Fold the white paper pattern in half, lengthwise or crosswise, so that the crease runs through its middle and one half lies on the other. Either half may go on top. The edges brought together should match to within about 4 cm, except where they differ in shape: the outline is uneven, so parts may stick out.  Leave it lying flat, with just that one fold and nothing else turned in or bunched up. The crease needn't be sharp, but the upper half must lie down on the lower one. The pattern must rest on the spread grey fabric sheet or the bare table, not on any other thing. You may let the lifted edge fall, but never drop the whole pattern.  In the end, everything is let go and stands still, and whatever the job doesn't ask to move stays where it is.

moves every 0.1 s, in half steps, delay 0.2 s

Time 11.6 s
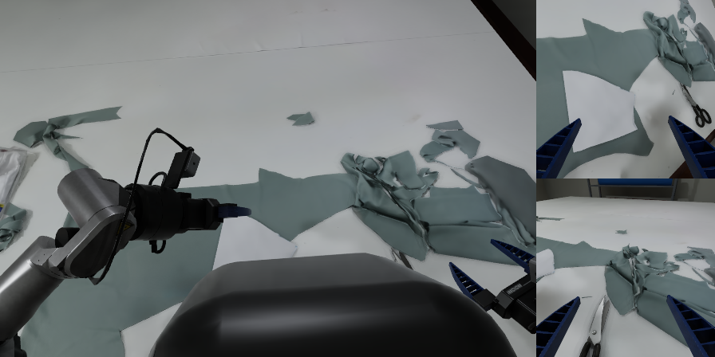C552 R595675341456527586589500546102e602642219 L477666359555571543583451475101e398636282

hold
hold
hold
hold
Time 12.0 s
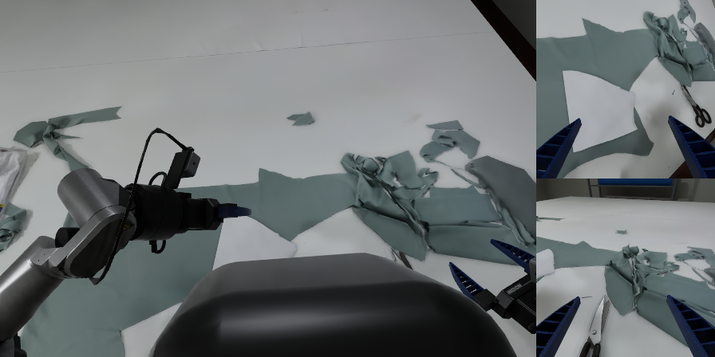C552 R595675341456527586589500546102e602642219 L477666359555571543583451475101e398636282

hold
hold
hold
hold
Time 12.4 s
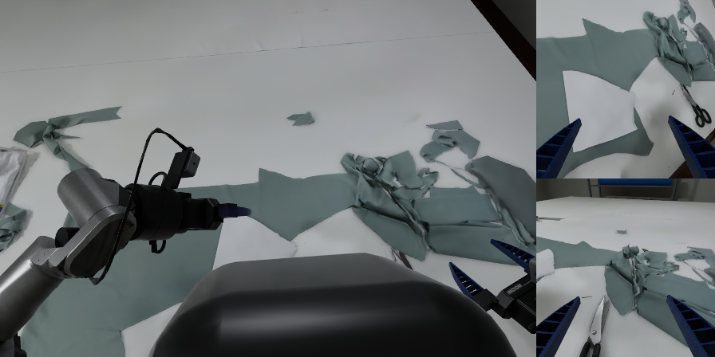C552 R595675341456527586589500546102e602642219 L477666359555571543583451475101e398636282

done
